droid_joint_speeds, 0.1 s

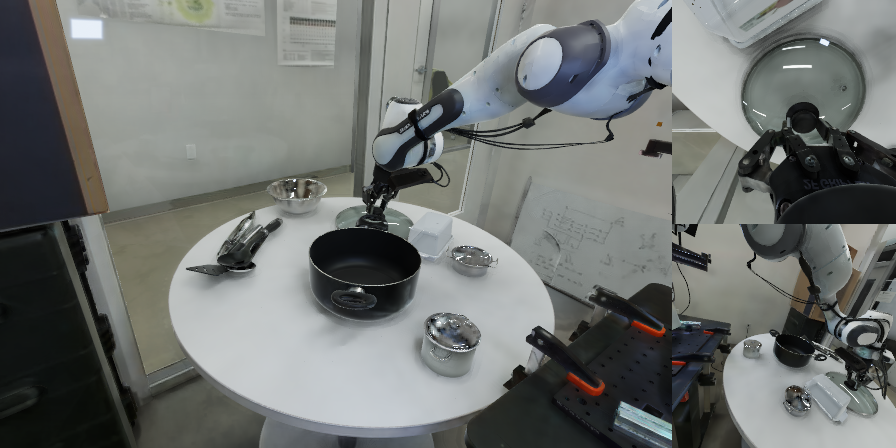R joints -15 77 11 -54 -15 145 -2, 816 -116 61, 25 -1 -97, 1 100 -1, 44. Camera 36 571 519, 74 -51 -44, -56 -83 3

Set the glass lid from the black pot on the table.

[0.01, 0.06, -0.01, 0.06, 0.01, 0.00, -0.01, 0.95]
